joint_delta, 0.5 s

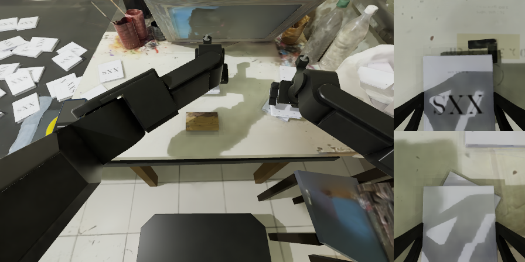R joints -35 38 53 -99 -45 -56 69, 588 -263 37, 44 -9 -90, -17 -98 1, 87. L joints 53 1 -64 60 45 52 -65, 691 -9 31, 43 0 -91, 0 -100 0, 87. Torso joints 100. Base. Camera 219 26 482, 50 0 -86, -1 -100 0

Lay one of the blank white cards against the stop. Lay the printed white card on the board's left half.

R491502500495504496503494 L508500500504500500498494 B500500500
